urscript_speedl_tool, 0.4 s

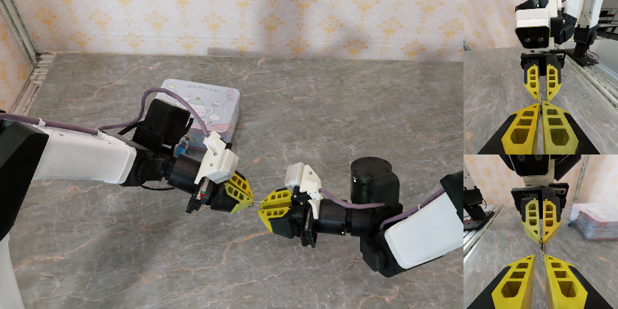R 47 614 364, -94 23 25, 26 3 96, 11. L 15 595 376, 92 33 -24, -26 1 -97, 2. Camera 697, -1 78 62, 100 2 0

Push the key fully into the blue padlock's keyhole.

speedl(in_tool([0.000, 0.014, 0.011, -0.18, -0.01, 0.06]), a=5) # right
rq_move(212) # right
speedl(in_tool([-0.010, 0.007, -0.067, 0.09, 0.05, -0.12]), a=5) # left
rq_move(255) # left
